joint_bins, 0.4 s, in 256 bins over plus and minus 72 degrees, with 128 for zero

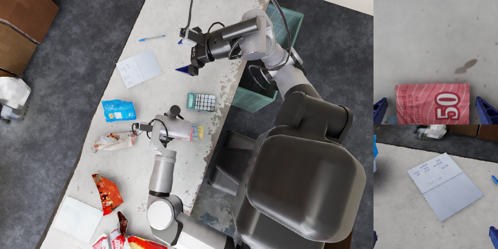R joints -17 -46 -28 -133 -61 90 -82, 436 -310 233, 78 24 -58, 29 -96 0, 103. L joints -86 20 -74 -76 65 84 -3, 413 -32 13, 25 7 -97, 25 -97 0, 85. Camera 285 -13 921, 4 -10 -99, -93 -37 0

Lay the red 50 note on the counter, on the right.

128 128 128 128 128 128 128 255 127 128 128 130 128 128 129 208
